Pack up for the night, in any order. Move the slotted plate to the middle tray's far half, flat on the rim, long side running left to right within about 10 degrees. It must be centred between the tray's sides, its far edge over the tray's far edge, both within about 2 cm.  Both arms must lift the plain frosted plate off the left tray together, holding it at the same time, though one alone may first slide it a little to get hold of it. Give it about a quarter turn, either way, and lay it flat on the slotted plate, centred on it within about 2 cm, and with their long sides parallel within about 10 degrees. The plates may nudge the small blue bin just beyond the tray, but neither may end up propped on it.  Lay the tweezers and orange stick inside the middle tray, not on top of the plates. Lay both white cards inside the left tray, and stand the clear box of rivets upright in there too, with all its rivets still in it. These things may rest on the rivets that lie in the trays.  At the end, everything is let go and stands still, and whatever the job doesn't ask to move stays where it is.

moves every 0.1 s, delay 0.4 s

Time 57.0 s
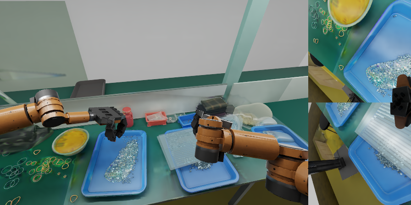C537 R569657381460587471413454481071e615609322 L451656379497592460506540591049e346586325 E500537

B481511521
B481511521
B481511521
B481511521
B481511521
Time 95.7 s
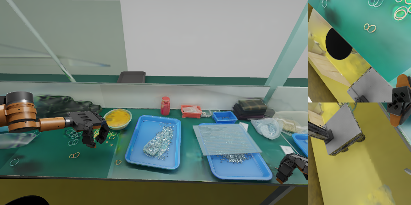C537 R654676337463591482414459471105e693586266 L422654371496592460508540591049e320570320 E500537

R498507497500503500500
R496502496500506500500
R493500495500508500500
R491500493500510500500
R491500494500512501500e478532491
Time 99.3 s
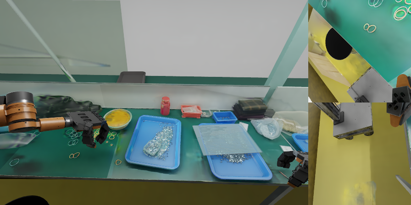C537 R656670333472591469441458431105e699563256 L422654371496592460508540591049e320570320 E500537

R503511501501492499500
R501512501
R500511500
R500511500
R501506497
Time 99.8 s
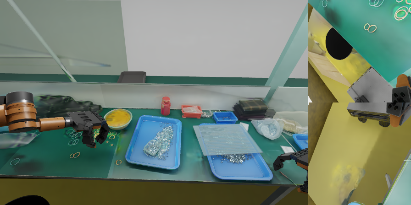C537 R660674331488592463470461413105e699554270 L422654370496592460508540591049e320570320 E500537

R503501494
R504500493
R504500493
R504500492
R504500492
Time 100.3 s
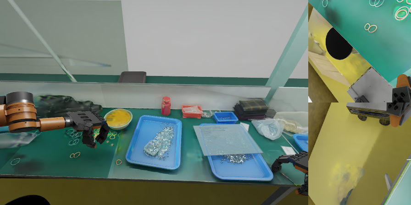C537 R661678331488592463471461413105e699559269 L422654371496592460508540591049e320570320 E500537

R504501493
R504501493
R502495496
R500489500
R500485506502502499494
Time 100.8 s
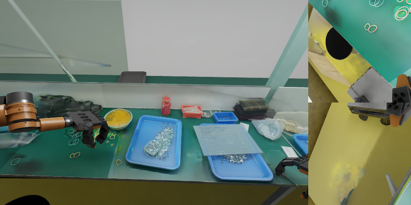C537 R663678327488592463471461413105e699557268 L422654371496592460508540591049e320570320 E500537

R500484510504504498494
R503491520510508495479
R506498529515512492479e501529471
R505499530516514494478e497540469
R504499530517514494478
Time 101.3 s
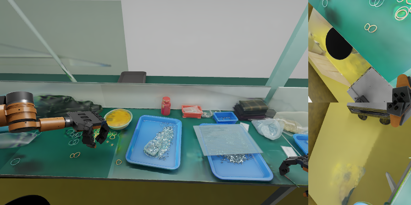C537 R664673328489593466468464412098e699556267 L422654371496592460508540591049e320570320 E500537

R503500523512510496491
R501500515508507498491
R500500507504504498500
R498501501
hold
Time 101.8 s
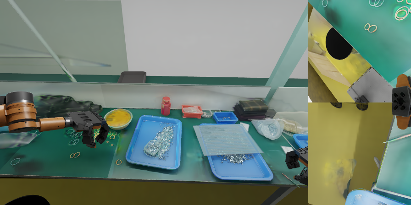C537 R668672343499600496445496417045e698571253 L422654371496592460508540591049e320570320 E500537

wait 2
R498500494497497502512
R495500488493494504512
R492500477485489507530
R488500469480485509527
R491502471482485507528
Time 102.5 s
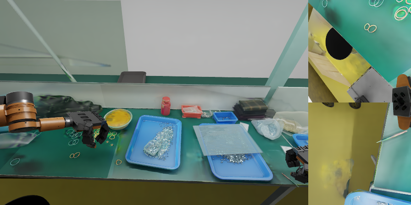C537 R667672345498600498443497418054e697573254 L422654371496592460508540591049e320570320 E500537

R492505475484487506520
R497509488492493502505
R501512499
R500512500
R500511500
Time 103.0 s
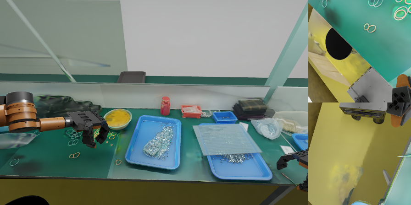C537 R661673331487594467465465413102e699556266 L422654371496592460508540591049e320570320 E500537

R500506500
hold
hold
hold
R501500497
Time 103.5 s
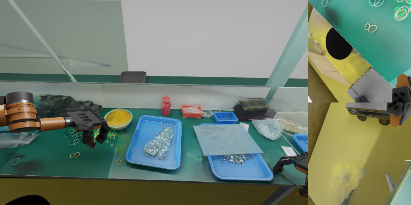C537 R661678330488592463468461413104e699559269 L422654371496592460508540591049e320570320 E500537

R502500494
R503500493
R504500494
R504500494
R504500493
R503500493
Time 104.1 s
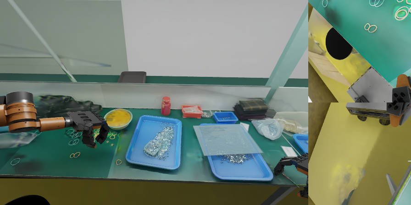C537 R662678328488592464469461413105e699559268 L422654371496592460508540591049e320570320 E500537

R503501494
R502501496
hold
hold
hold
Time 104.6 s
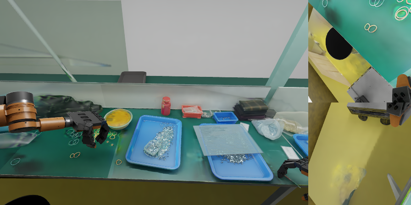C537 R664678325488592464468462413105e699558267 L422654371496592460508540591049e320570320 E500537

R501500498
R502500496
R502500496
R502501496
R502501497
hold
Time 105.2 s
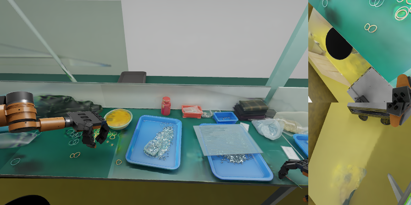C537 R664679324488592464468462413105e699558267 L422654371496592460508540591049e320570320 E500537

hold
hold
R499496501
R498493503
R499487505501501500500
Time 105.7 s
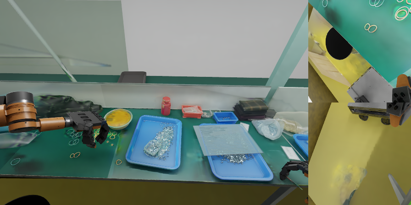C537 R665679322488592464468461413105e699557267 L422654371496592460508540591049e320570320 E500537

R500481506502502500500
R505488511508510500481
R510496516514517499481
R509499517516520499482
R509500518516520500482
R509500517516520500483e487548466
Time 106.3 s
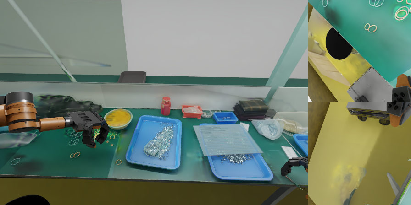C537 R665673325487594468465465413095e699555266 L422654370496592460508540591049e320570320 E500537

R510500518516520499483
R506501513512514501492
R503501509508510501492
R502500505504505500500
hold
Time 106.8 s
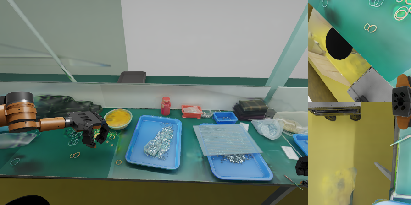C537 R672672335485599504433493426049e695575246 L422654371496592460508540591049e320570320 E500537

hold
hold
hold
R501507496500500500493
R503513492500499500493
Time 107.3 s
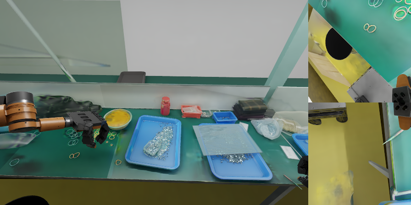C537 R673672338486598516425500434041e690587241 L422654371496592460508540591049e320570320 E500537

R503519493
R502523494
R500519497
R500515500
R500508500
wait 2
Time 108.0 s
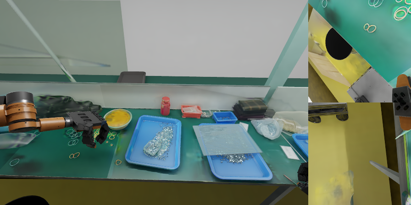C537 R674681335486598516425500434033e688592241 L422654371496592460508540591049e320570320 E500537

hold
R500501500500499499500
R500503500
R500503500500500500495
R500503500500500500495
R500503500500500500495
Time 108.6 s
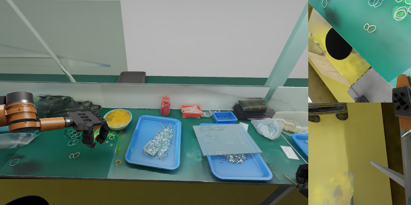C537 R674684335486598516425500433033e686595241 L422654371496592460508540591049e320570320 E500537

R500504500500500500495
R500504500500500500493
R500504500500500500494
R500504500500499499494
R500503500500499499495
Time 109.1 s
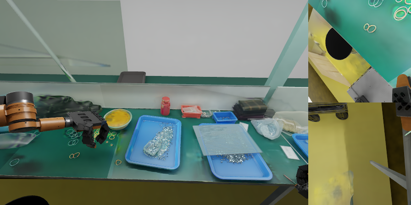C537 R674686335486598516425500433022e686596242 L422654371496592460508540591049e320570320 E500537

R500502500
hold
R500501500500500500494
R500501500500500500494
R500500500
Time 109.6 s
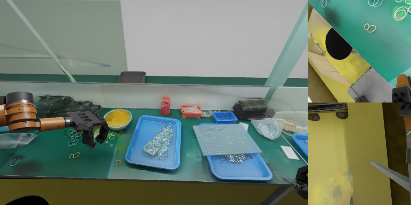C537 R674688335486598516426500433008e685597242 L422654371496592460508540591049e320570320 E500537

R500498499
R500498499
hold
hold
R500497500
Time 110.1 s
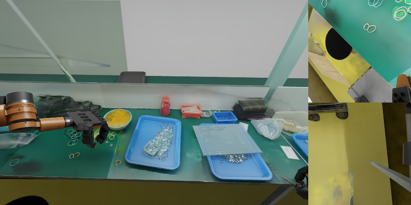C537 R674687335486598516426500433000e685597242 L422654371496592460508540591049e320570320 E500537

R500494499
R501489499
R501485499
R500480499
R500477500
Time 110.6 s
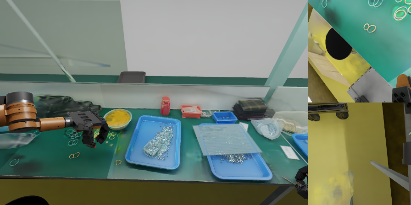C537 R674686335486598516426500433000e686595242 L422654371496592460508540591049e320570320 E500537

R500479501
R500480501
R500486500
R500492500
R500496500
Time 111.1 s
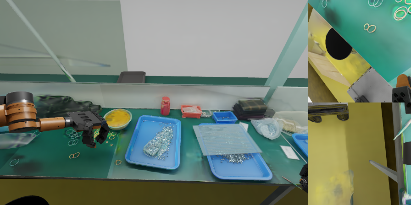C537 R674676335486598516426500433000e689588240 L422654370496592460508540591049e320570320 E500537

hold
hold
hold
R499502500503500503514
R498504500506501505508
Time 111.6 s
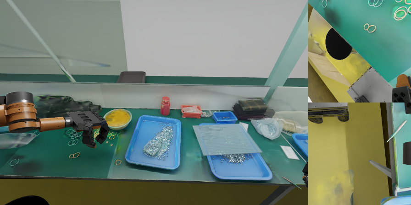C537 R674671335486598516426500433000e690585240 L422654370496592460508540591049e320570320 E500537

R496510501510501509517
R494514501514501513517
R496517500511501509511
R496518501508501506506
R498517501504501503500
R499517500
R499513500
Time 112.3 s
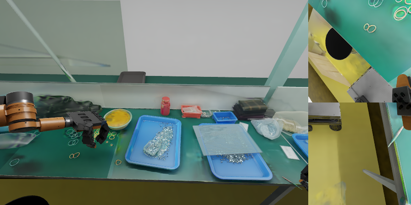C537 R672676335470589534425500434030e684597240 L422654371496592460508540591049e320570320 E500537

R500511501
R500506500
hold
hold
hold
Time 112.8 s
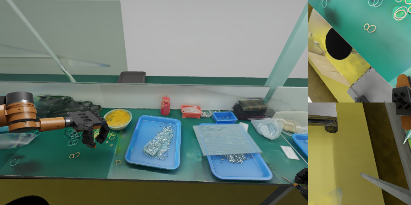C537 R672684335467587538424500435031e678607242 L422654371496592460508540591049e320570320 E500537

R500494500
R500487500
R500482500499504502500
R500480499498509505500
R500485498495518509500
R500490498493525512500
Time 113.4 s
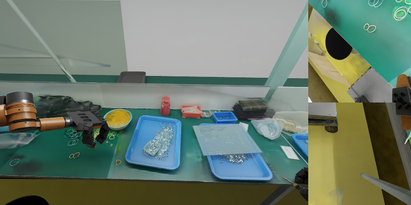C537 R672683335468587538424500435031e677607241 L422654371496592460508540591049e320570320 E500537

R498490497494526514506
R498492497494527514506
R498495498494527514500
R498496499494527515500e470529502
R498499500494527515506e468533513
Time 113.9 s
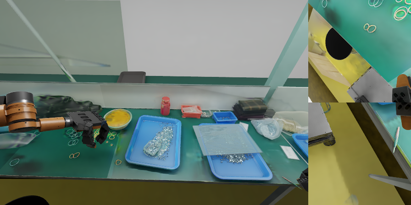C537 R672675335468586540409484463033e675604232 L422654370496592460508540591049e320570320 E500537

R496501501494526514506
R497502501495526513500
R497503501495526513500
R497508502496521511500
R498512503497516508500e488514533
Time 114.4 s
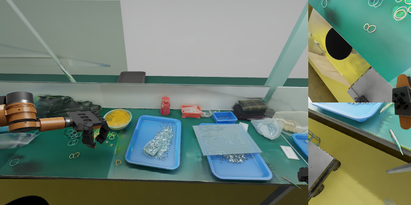C537 R673674333469584545411458517042e659618231 L422654370496592460508540591049e320570320 E500537

R499514501498508504500e499505518
R500514503
R500509500
hold
hold
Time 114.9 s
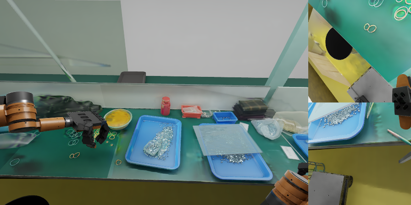C537 R672679333472583549434446552042e644631248 L422654370496592460508540591049e320570320 E500537

hold
R505501498
R510503497
R510506498
R508509498
R501508499
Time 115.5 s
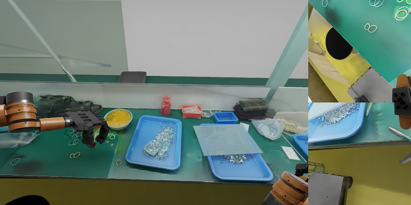C537 R672682333472583549434446553042e644632248 L422654371496592460508540591049e320570320 E500537

R496507499e504499503
R492504500e504499505
R491501501
R490500501
R490500500
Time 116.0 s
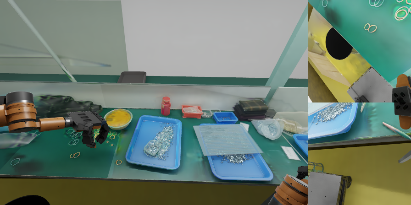C537 R675686332472582549434446553042e646631247 L422654371496592460508540591049e320570320 E500537

R491501501500500500495
R491502501500500500495
R491502501
R492501501e501500505
R496500501e504499504
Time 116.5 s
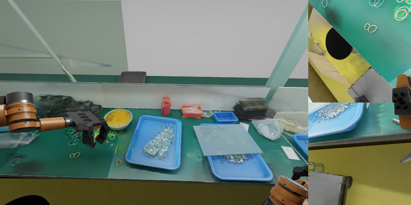C537 R670686332472583549434446553040e645631249 L422654371496592460508540591049e320570320 E500537

hold
hold
hold
R502501500500500500495
R504502500500500500495
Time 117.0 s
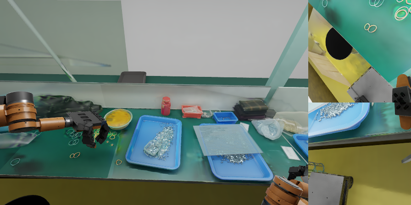C537 R667687332472583549434446553036e644632250 L422654371496592460508540591049e320570320 E500537

R504503501500500500495
R503503501
R503503501
R503503501
R501501500500500500491
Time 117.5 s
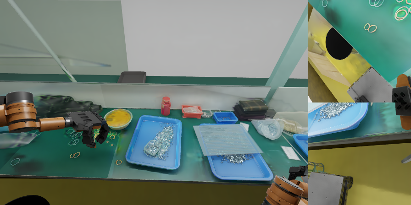C537 R667688333472583549434446553029e645632250 L422654371496592460508540591049e320570320 E500537

R500500500500500500491
hold
hold
hold
R500500500500500500495
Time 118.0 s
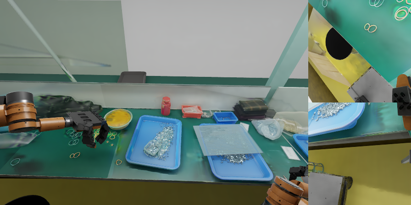C537 R669689333472582549434446553016e645632250 L422654371496592460508540591049e320570320 E500537

R500500500500500500495
hold
hold
hold
hold
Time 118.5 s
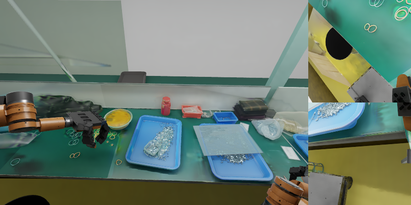C537 R669689333472583549434446553011e645632250 L422654371496592460508540591049e320570320 E500537

hold
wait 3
R500500500500500500491
R500500500500500500491
hold
hold
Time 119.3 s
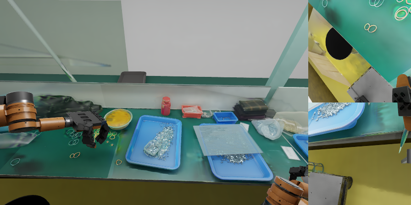C537 R669689333472583549434446553011e645632250 L422654371496592460508540591049e320570320 E500537

hold
hold
hold
hold
hold
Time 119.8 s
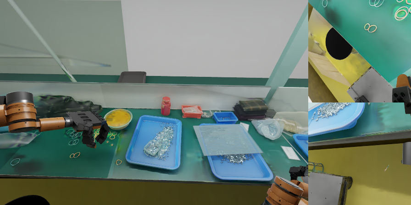C537 R669689333472583549434446553000e645632250 L422654371496592460508540591049e320570320 E500537

hold
hold
hold
hold
R500492500500500500514
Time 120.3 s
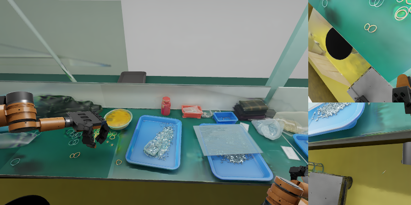C537 R669689333472583549434446553000e645632250 L422654371496592460508540591049e320570320 E500537

R500485499500500500507
R500475499501500500509
R500467499500500500511
R496469513499491499521
R492472528499481498518
R491478534498474496523
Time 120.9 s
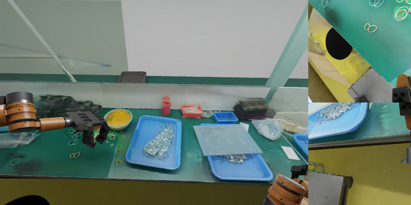C537 R668682332472582549434446553014e648631251 L422654371496592460508540591049e320570320 E500537

R489484538498470496518
R491489532497469496517
R493491527497469495512
R495493523497469495513
R496495520496469495510
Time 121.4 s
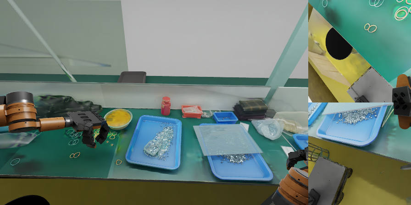C537 R664670345461585535418450530052e658626253 L422654371496592460508540591049e320570320 E500537

R497496518496470495511
R497496518497470495509
R499497517497469495511
R499497517496469495508
R500497517497471495509
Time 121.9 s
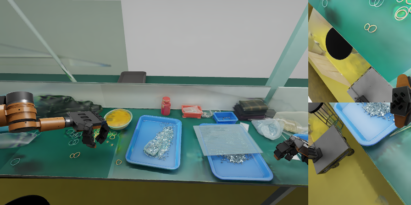C537 R659666359456590502412458478080e680608254 L422654371496592460508540591049e320570320 E500537

R500497517497472495508
R501498513498480496505
R501497510500488498500
R500499504500495499500
R501499502
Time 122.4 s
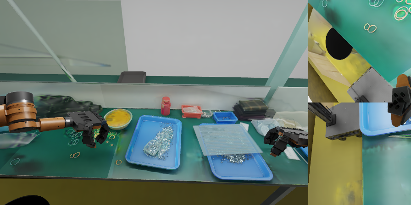C537 R656665368471592473437460434101e694587259 L422654371496592460508540591049e320570320 E500537

hold
hold
hold
Re505486508
Re509474515
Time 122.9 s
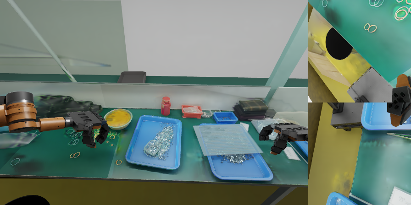C537 R656664372478592468447461425105e695586262 L422654371496592460508540591049e320570320 E500537

R503501499e508471518
R503501499500498497500e506469520
R506502499500497495500e505468522
R508503498500497494500
R506502498500497496500
R502500499
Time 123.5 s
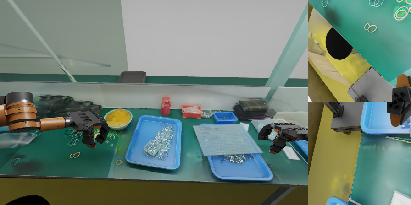C537 R654664372474591468447459426105e697579266 L422654371496592460508540591049e320570320 E500537

R502500500
hold
hold
hold
hold
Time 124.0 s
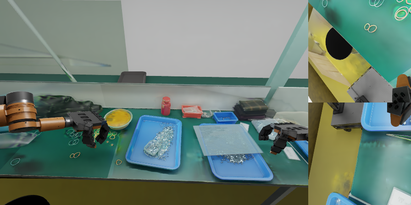C537 R656664372478592468447461425105e698574270 L422654371496592460508540591049e320570320 E500537

hold
hold
hold
R500506499
R500512499
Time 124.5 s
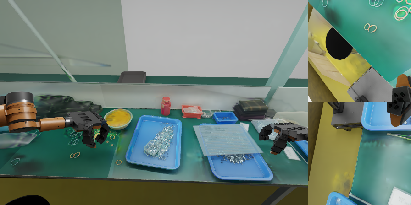C537 R656664372478592468447461425105e698573271 L422654371496592460508540591049e320570320 E500537

R499519498
R498523498
R499520499
R499515500
R499512500
R500510500
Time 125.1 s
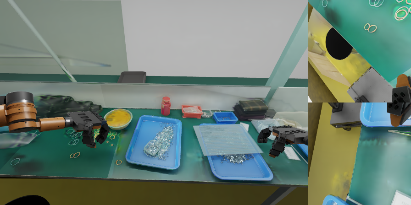C537 R656671371479592468447461425105e697578271 L422654371496592460508540591049e320570320 E500537

R500505500
hold
hold
hold
R500500496
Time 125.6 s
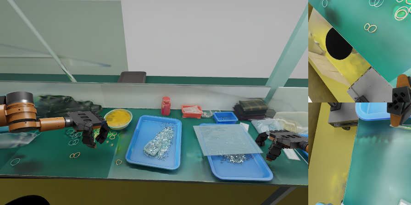C537 R656678371478592468447461425105e695584270 L422654371496592460508540591049e320570320 E500537

R500500493
R500501491
R500500490
R502500490
R504501490
R506500490500498500500
